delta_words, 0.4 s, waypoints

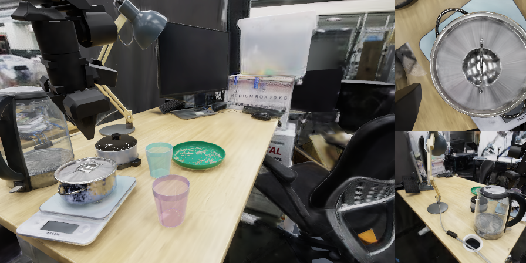R -229 138 400, -1 98 19, 71 14 -69, 70. Camera 316, 1 33 94, 100 -3 0

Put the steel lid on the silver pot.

done
